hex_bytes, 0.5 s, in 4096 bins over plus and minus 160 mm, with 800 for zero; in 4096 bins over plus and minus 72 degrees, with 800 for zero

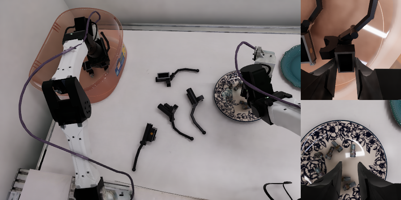R 233 794 393, 23 63 74, 96 -3 -27, 25. L -341 823 573, -5 92 40, 97 -5 25, 28. Camera 876, -15 90 42, 99 16 0

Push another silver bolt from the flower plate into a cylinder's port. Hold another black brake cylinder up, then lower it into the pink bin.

8077FF80A7FF7FE801B647F78098057ED7FC80AFFF
